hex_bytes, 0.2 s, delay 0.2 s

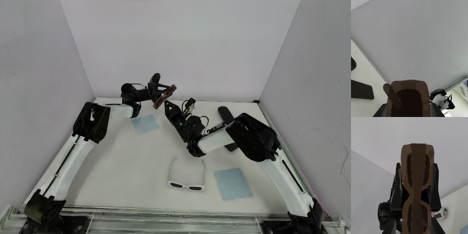R -27 466 620, -50 -30 81, 23 86 46, 35. L -25 440 693, 98 -22 -3, -21 -87 -45, 46. Camera 674, 1 66 75, 100 -2 0

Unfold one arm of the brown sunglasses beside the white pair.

7EA81B7F87F57F97FFA438008008008008008008F7
